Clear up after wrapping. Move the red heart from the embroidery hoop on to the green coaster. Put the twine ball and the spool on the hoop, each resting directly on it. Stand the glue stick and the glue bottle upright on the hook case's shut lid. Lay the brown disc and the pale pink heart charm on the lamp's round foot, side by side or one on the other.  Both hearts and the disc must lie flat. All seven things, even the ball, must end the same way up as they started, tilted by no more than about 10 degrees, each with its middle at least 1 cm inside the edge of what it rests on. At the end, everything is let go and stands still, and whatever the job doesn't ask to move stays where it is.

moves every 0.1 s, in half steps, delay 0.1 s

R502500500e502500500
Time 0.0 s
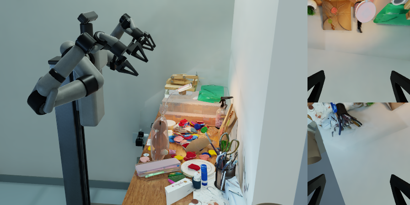C520 R490570559577563494541459581089e393597536 L503573685577564491512499599090e425593734

R504498500504500500500e504500498
R510498497510500501500e510500495
R517496492516500500500e515500492
R523492490518500500500e519500490
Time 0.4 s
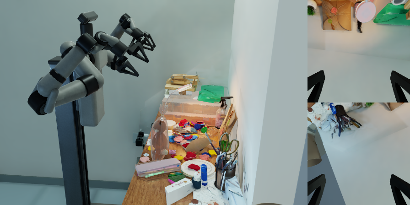C520 R492570558577564497542454579089e394597535 L503573685577564491512499599090e425593734

R529488489522502500500e525498487
R535488488526502501500e529496485
R539488488526500503500e532494483
R543490485528502503500e536494482
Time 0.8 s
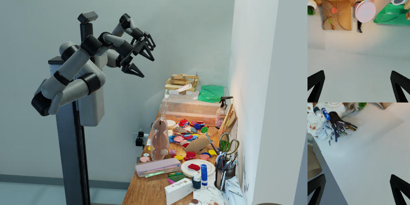C520 R498569555575566507544442568089e399597533 L503573685577564491512499599090e425593734

R547490485531504505500e537494484
R551494485533504507500e540492482
R557496484535504508500e542490481
R559500486535504510500e542486483
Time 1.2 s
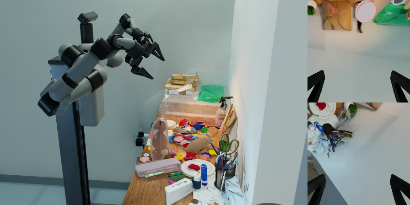C520 R509570551571567521551430551089e407595529 L503573685577564491512499599090e425593734

R561502488534504513500e542484483
R561508490532506515500e545482485
R561514491532508517500e543480485
R560518494530508517500e541478488
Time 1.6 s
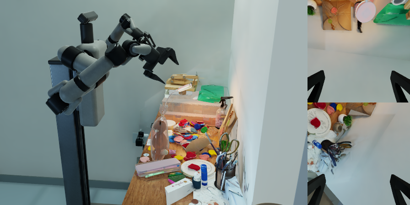C520 R521574548564568535562427530089e416592526 L503573685577564491512499599090e425593734

R560526496528508521500e541476488
R556532498527510523500e541474490
R552536501523512524500e537470492
R547540503519512526500e535468492
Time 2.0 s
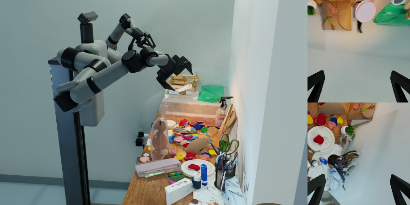C520 R532583547554571545576436510089e423588524 L503573685577564491512499599090e425593734

R541548504517512528500e534468494
R532550503515512529500e532468497
R526552501511514529500e528468497
R518554500509514527500e524466497
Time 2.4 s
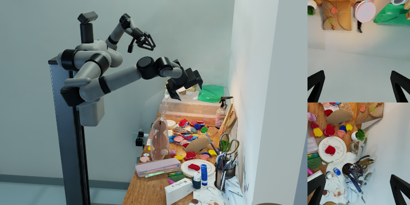C520 R539597548541577550589455496089e430583523 L503573685577564491512499599090e425593734

R512552501507514527500e520466498
R504556498503514528500e518468500
R498554496501514526500e516470500
R493548493501514524500e512470501
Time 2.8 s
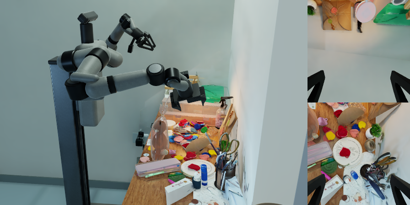C520 R539611549528582550596476485089e433577523 L503573685577564491512499599090e425593734

R489546491498514522500e510472501
R487542489496512521500e508474501
R485538488496510519500e506476503
R485532488496510517500e504478502
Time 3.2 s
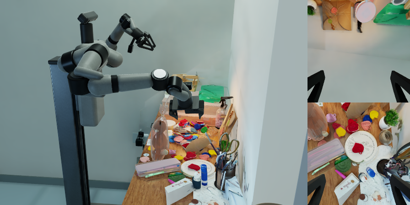C520 R536622547518586547597492478089e435573524 L503573685577564491512499599090e425593734

R485526488495510513500e502482502
R487518489497508510500e502484502
R489514491497504508500e502488502
R495506494e502492502
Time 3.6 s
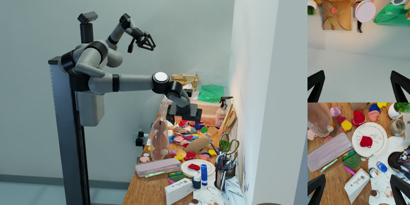C520 R532627545512589545596500473089e436570524 L503573685577564491512499599090e425593734

Re500496500
hold
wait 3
R505512508498504500500
R509526513496506500500
